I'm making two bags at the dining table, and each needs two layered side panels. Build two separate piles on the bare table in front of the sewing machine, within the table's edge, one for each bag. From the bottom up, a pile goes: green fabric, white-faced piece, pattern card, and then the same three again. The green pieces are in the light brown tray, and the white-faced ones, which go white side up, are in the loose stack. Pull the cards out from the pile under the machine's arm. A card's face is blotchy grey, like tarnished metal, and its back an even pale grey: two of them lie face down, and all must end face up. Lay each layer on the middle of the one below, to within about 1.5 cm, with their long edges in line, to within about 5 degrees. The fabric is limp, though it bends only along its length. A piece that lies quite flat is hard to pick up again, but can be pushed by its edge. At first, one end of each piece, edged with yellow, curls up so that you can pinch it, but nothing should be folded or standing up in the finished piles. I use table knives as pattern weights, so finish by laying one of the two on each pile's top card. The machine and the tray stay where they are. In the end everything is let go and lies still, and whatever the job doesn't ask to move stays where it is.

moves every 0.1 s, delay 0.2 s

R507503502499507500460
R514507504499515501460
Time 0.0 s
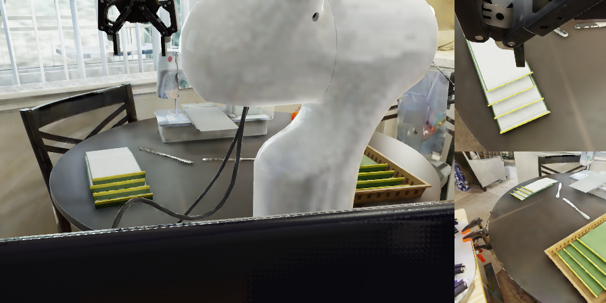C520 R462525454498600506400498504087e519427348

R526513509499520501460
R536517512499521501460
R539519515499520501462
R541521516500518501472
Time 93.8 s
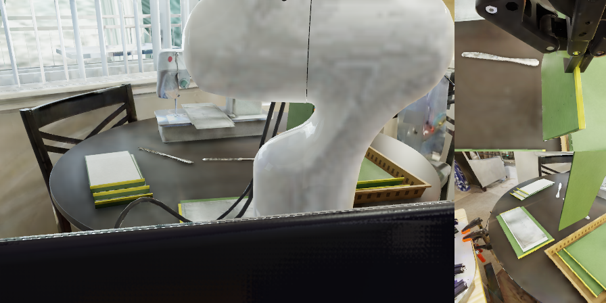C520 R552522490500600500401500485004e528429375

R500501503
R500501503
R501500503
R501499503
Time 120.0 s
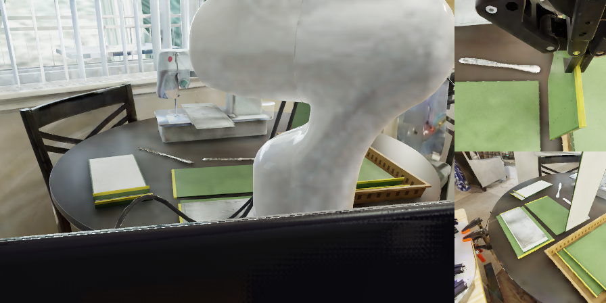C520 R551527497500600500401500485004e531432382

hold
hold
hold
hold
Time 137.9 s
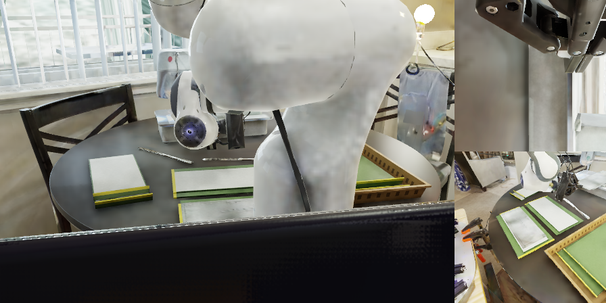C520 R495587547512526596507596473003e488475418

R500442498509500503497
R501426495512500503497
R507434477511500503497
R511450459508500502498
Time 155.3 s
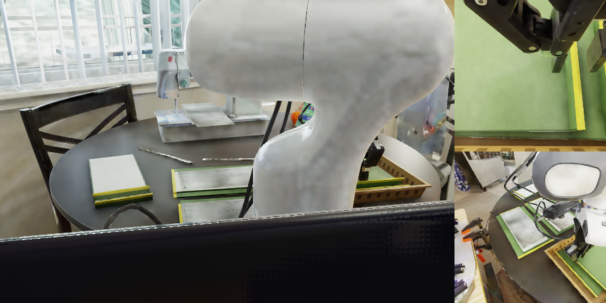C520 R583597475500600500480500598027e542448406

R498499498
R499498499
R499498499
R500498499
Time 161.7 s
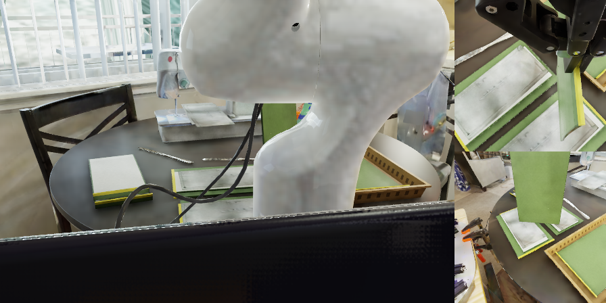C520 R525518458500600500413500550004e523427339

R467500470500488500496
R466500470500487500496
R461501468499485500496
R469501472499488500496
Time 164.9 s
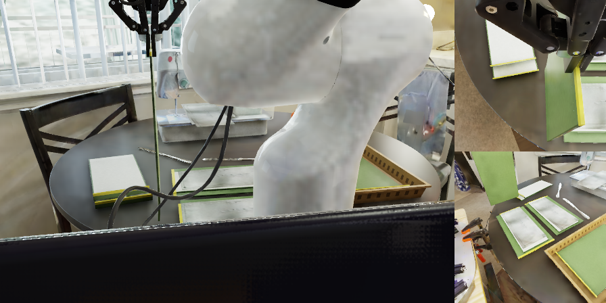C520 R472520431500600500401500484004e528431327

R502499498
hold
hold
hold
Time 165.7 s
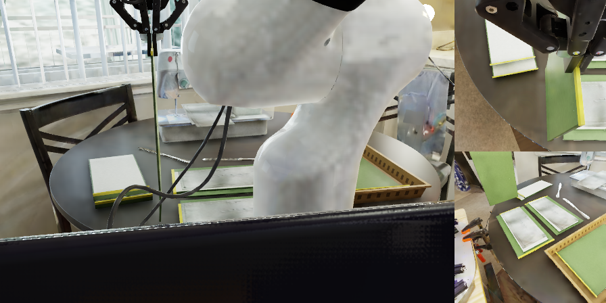C520 R472520430500600500401500485004e529431325

R500522502
R499526504
R499524507
R499521507
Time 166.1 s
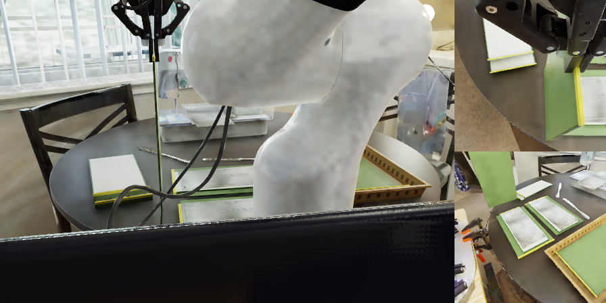C520 R473523428501600499401500485004e529431326

R502518508
R505517509
R510517510
R514517511
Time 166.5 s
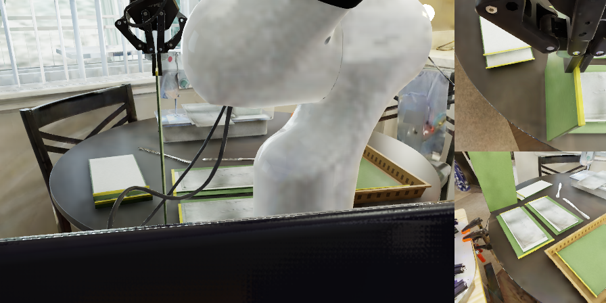C520 R474528428501600498401501485004e529431327

R520518512502498500496
R525518513502497500496
R532523515503497500496
R539529515503497500496
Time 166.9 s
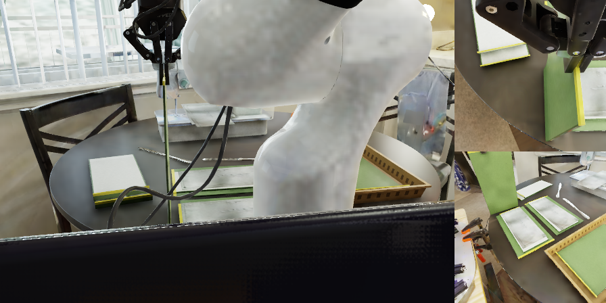C520 R478532429500600497401499487004e529431327

R539530515503497499496
R540531514503496499496
R540531515503496499496
R541533515503496499496
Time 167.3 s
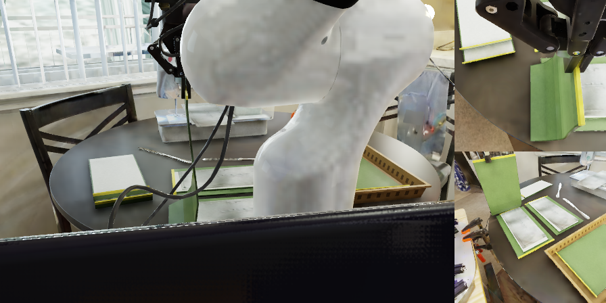C520 R487539430499600497401499487004e529430328

R543534515503497499496
R543535515502497499496
R543535514502497499496
R543535515502496499496
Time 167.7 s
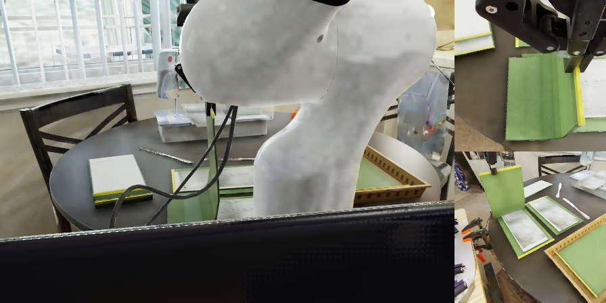C520 R498547432499600498401499487004e529430330

R544535515502496499496
R544535514502496498496
R544536514502497498496
R544536514502497498496
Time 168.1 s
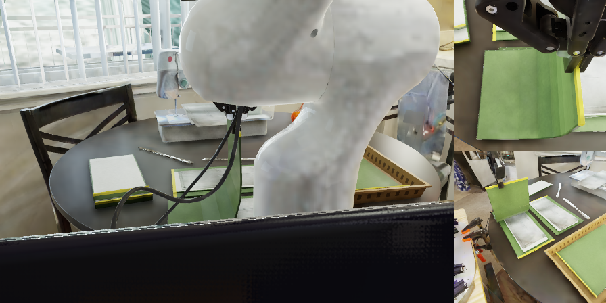C520 R510556434499600498401498487004e528428336

R544536513502496499496
R544537513502496499496
R544538513501496498496
R543537512501496498496
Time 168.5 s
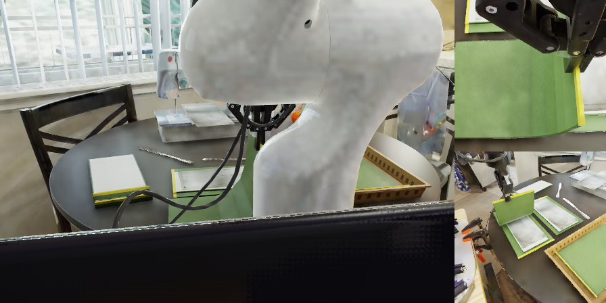C520 R521565436499600499401498487004e527427345

R542539512501496498496
R541540513501496498496
R537537513501496498496
R536540513500497498496
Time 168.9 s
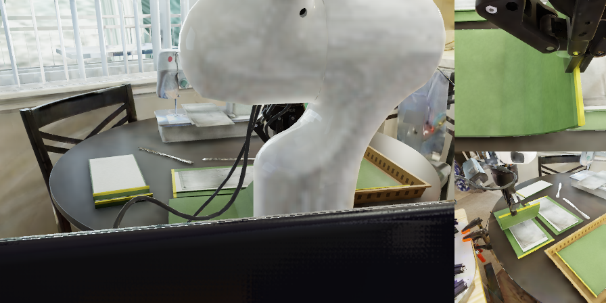C520 R532575438499600499401499487004e527427357

R535542513500497499496
R531537512501497499496
R530537512501497498496
R529537512501497498496
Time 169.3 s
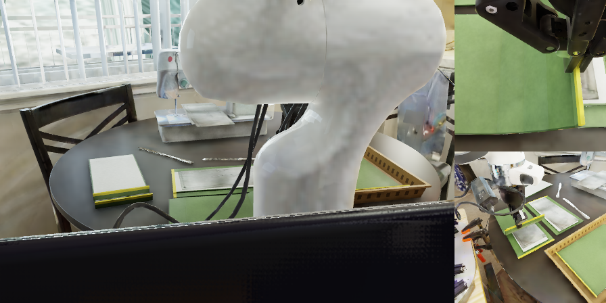C520 R540584439499600499401498487004e527428371

R525533511501497498496
R521531511501497498496
R515523509501497498496
R510515508501497499496
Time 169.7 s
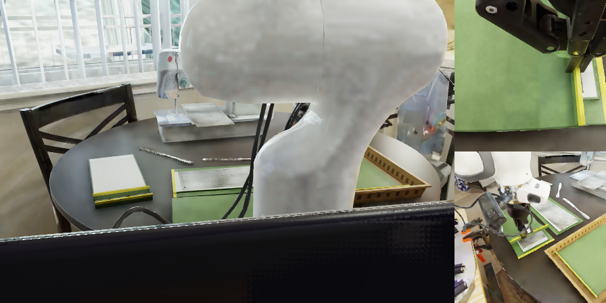C520 R546593440499600499401499487004e528432383

R507509508502497499496
R506505507502497499496
R505504507502497499496
R505504506502497499496
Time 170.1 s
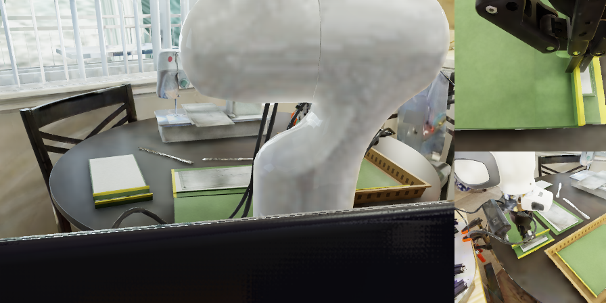C520 R548597440499600498401499486004e528435389

R504504505502498499523
R503504503501499499523
R502503502500499500522
R500501500500500500512
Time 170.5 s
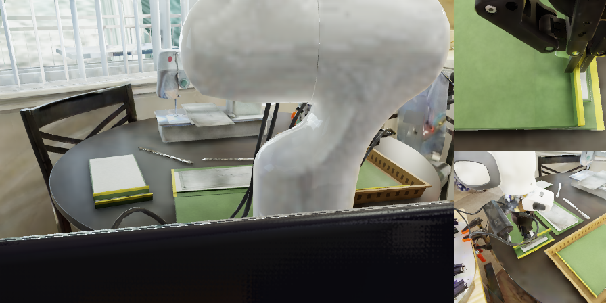C520 R549597442500600500401500485010e529435390

hold
hold
hold
hold
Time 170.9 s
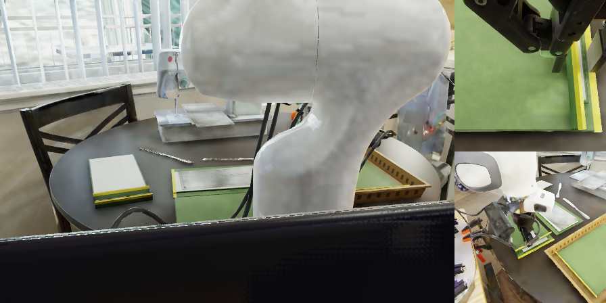C520 R550598442500600500401500484027e529436391

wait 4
R506500500
R512501501
R514501502
R516504503
R514506504
R512508504
R510510504
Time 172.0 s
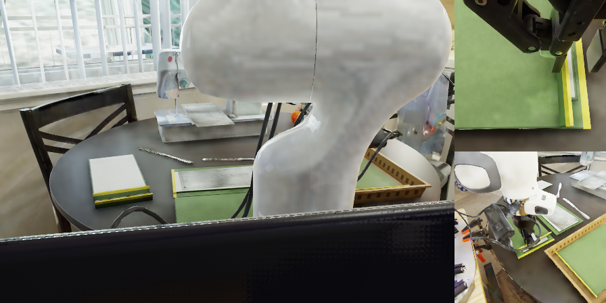C520 R553598442500600500401500485027e530436391

R510511504
R509511504
R507511504
R505510504
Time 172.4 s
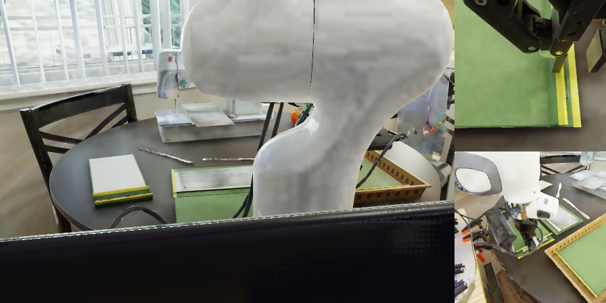C520 R555599442500600500401500485027e532437393

R504508504
R503506504
R503505504
R503504503
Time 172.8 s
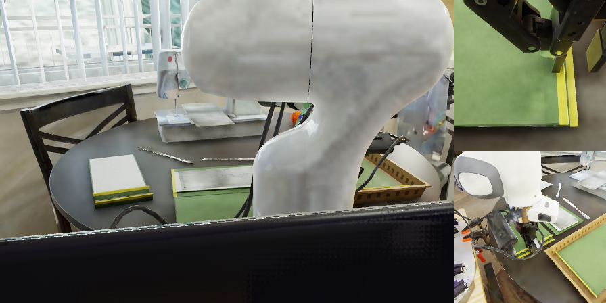C520 R556601442500600500401500485027e532438394

R503504503
R502503501
R501502501
hold
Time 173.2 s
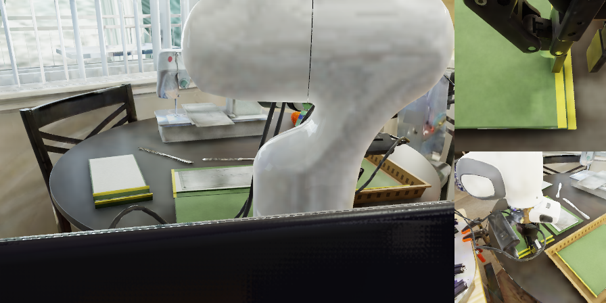C520 R557601443500600500401500485027e533438395

hold
hold
hold
R500495499
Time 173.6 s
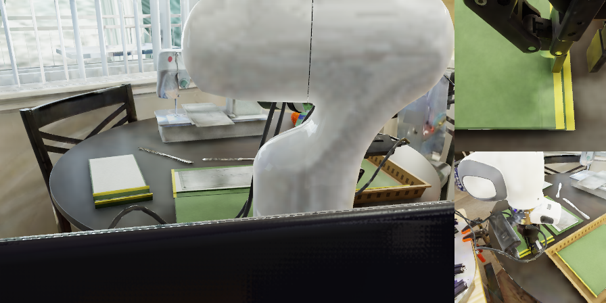C520 R557602443500600500401500485027e533439396

R500491499
R500481499
R500471499
R495467499500492500500
R488467497499485501500
R475470495498479501500
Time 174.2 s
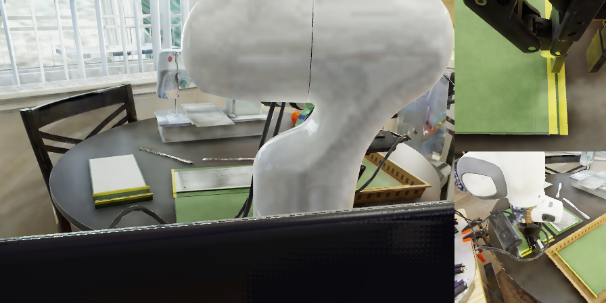C520 R558600445501600501401501483027e532438394

R466473494498475501500
R458477494498475501500
R452480495498475501500
R457483494497479501500
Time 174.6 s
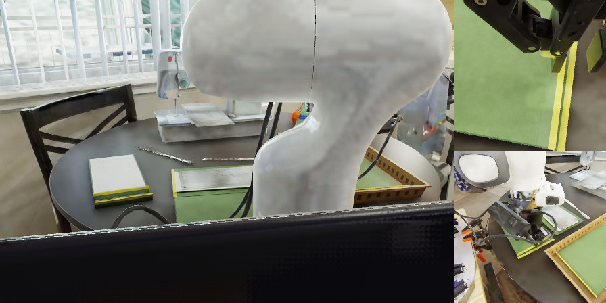C520 R553593447501600502407502464027e530434388

R456485495497481500500
R456487496498481500500
R453487497498481500500
R464489494498486500500
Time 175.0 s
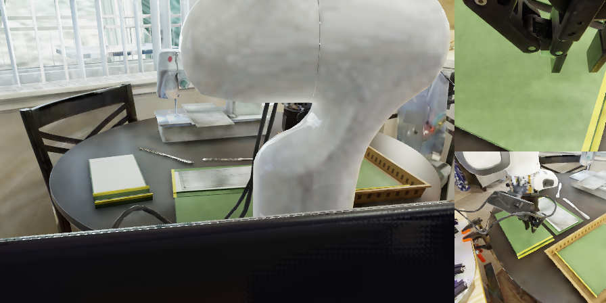C520 R540590450500600502417501445027e527432384

R464490495497486500500
R463490496497486499500
R458490498497484499500
R464491499498487499500
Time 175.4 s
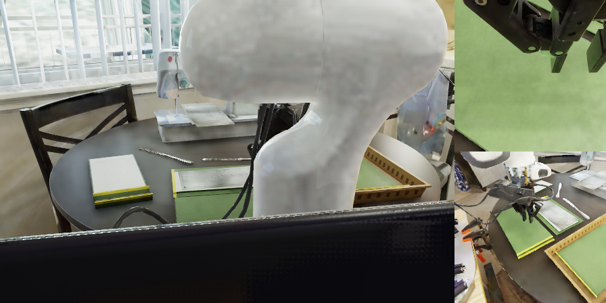C520 R527589451500600502426501433027e524432383

R463491500498488499500
R462492501498487499500
R458493502497486499500
R465494501497488498500
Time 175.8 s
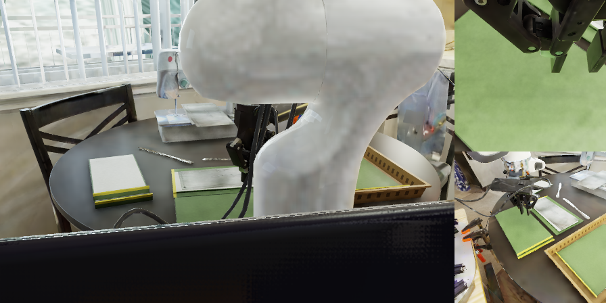C520 R515588453499600502436501423027e521432383

R464496502497488498500
R463498503497487498500
R459500505497486498500
R466501504497489498500
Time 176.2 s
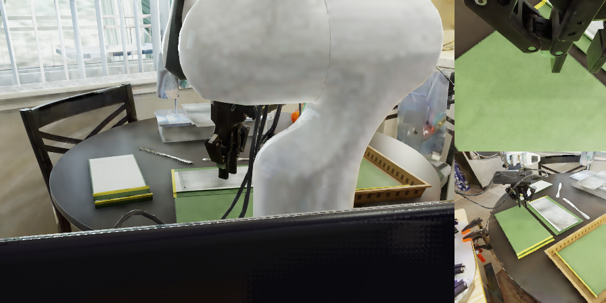C520 R503586454499600503446501416027e518432383

R465502504497488498500
R464503505497487497500
R460503506497485497500
R467503505497488497500
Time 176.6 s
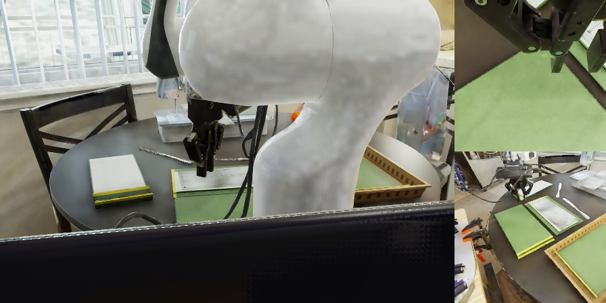C520 R491586457498600502457501410027e515433385

R466503505497487497500
R465504506498486497500
R460504507498484497500
R468504505498487497500
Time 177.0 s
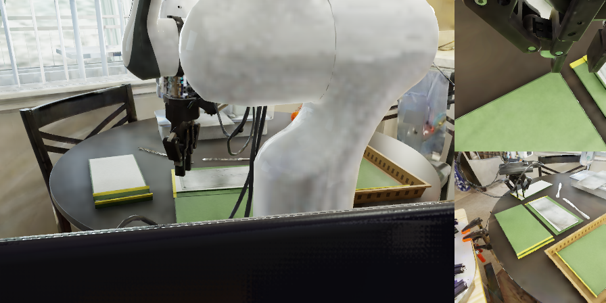C520 R479586459498600502469501405027e512435388

R467505506498486496500
R467506507498484496500
R464506508498482496500
R460508509498479496500
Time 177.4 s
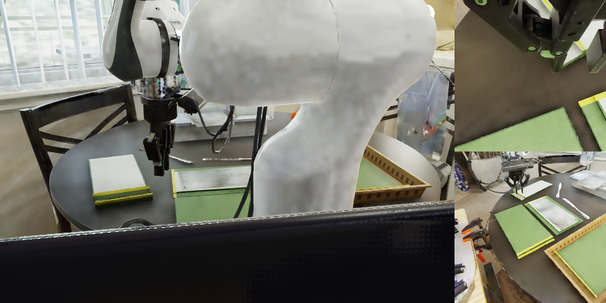C520 R467587461497600502483502401027e509438392

R460509509498477496500
R469508508498481496500
R475510507498479496500
R481510507499479496500
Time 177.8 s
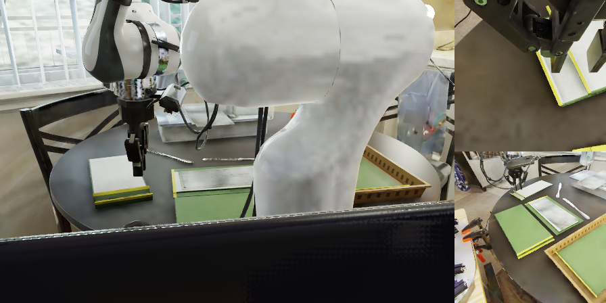C520 R454588463497600501503502400027e505441396

R487509505499481496500
R493511504499486496500
R499513502499489496500
R502513501499492495500
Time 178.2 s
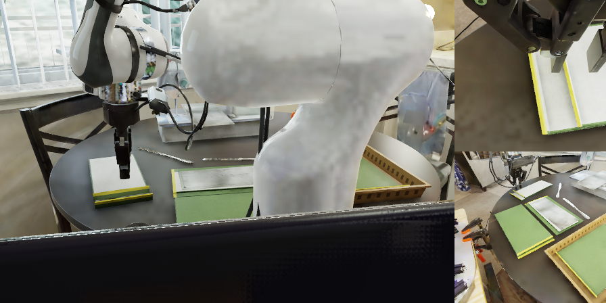C520 R446591465496600501521502402027e503445401

R503513501499493496500
R503511501500494496500
R503511502500494496500
R502510502501495496500
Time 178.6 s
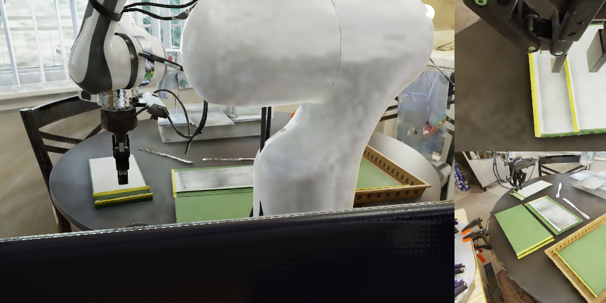C520 R445594465497600500528501404027e502448403

R502509502501495497500
R503506502501497497500
R503504502501497497500
R503502503501498497500
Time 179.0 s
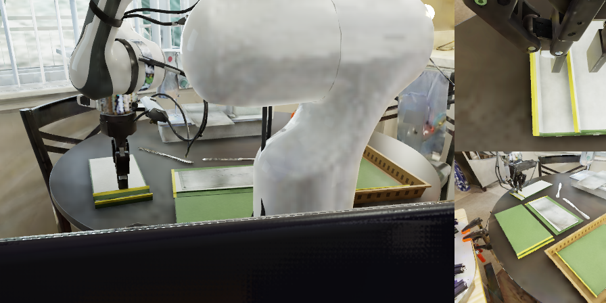C520 R445597465498600499532500405027e501449405

R504501503501498497500
R504501502501498497500
R504501502501498497500
R504501501
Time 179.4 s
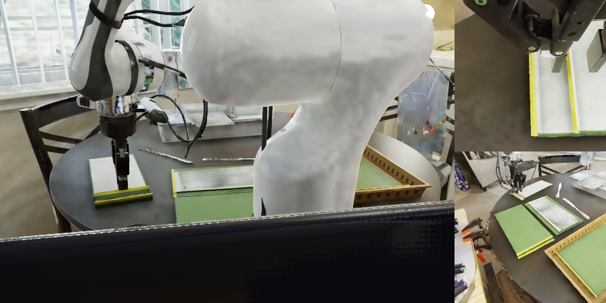C520 R445597465498600499533500406027e501450405

R504501501
R504500501
R503500500
R502499500
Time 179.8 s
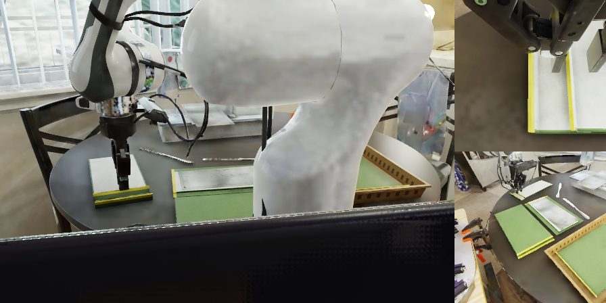C520 R445598465499600500535500406027e501450405

hold
hold
hold
hold
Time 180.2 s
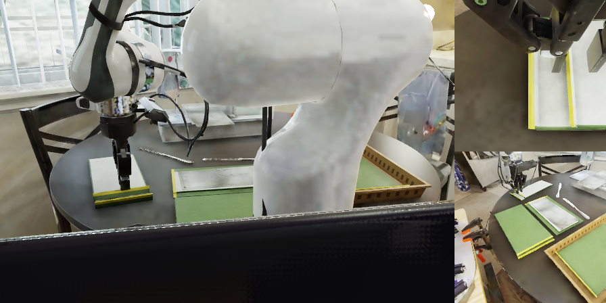C520 R446598466500600500535500406027e500450405

hold
R500506498
R499512497
R498516499
R497518501
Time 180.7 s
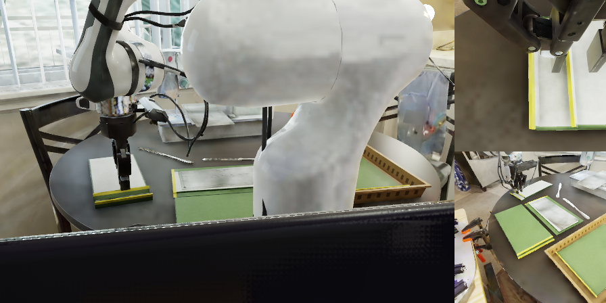C520 R446598465501600500534500406027e500450406

R496514503
R496509505
R496505505
R496503504502501502500
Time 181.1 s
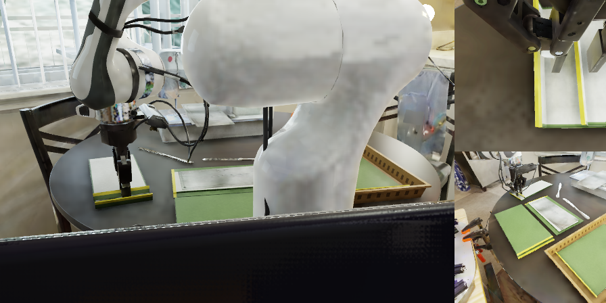C520 R446602464502600499534498406027e499452407

R496502503502501502500
R496502503
R496502502501500502473
R498502501501500502473
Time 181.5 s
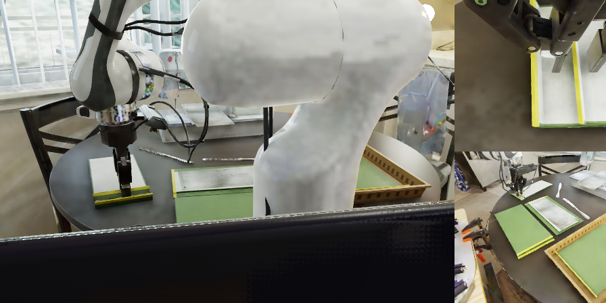C520 R446602465502600499533498406027e499453408

R499502501500500501476
R500501500500500501486
R501500500500500500495
hold
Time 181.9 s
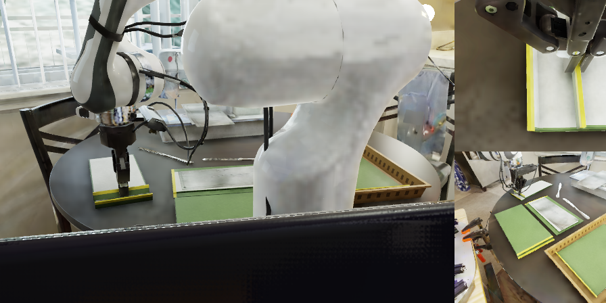C520 R445603466501600500533500406004e499453408

hold
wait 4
R500477503
R498454506
R497431509
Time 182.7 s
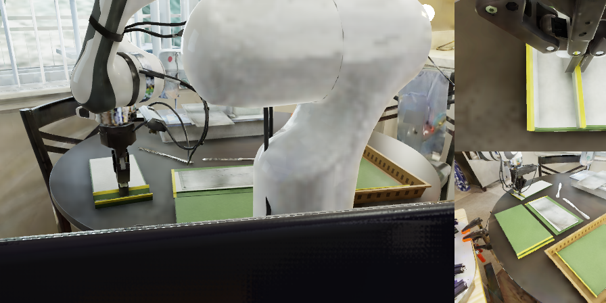C520 R445603466501600500533500406004e499453407

R497414508
R499430501
R501429498497498499496
R501430495496498499496
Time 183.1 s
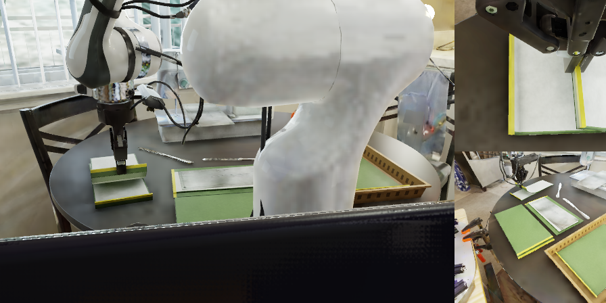C520 R443588471500600503532503405004e502447403

R500423496496498500496
R499415498497498500496
R499411495497498500496
R499410491497498499496
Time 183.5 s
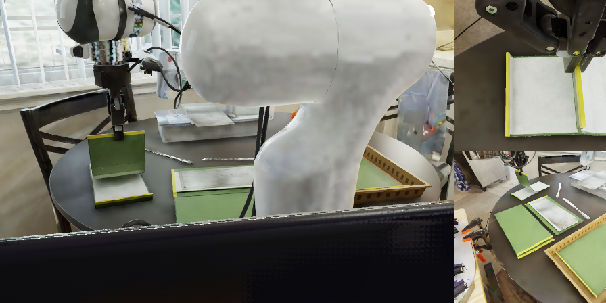C520 R443569474500600503532503405004e506440394

R501410486496499499496
R502411483496501500496
R508414481496508501496
R513417480496514501496
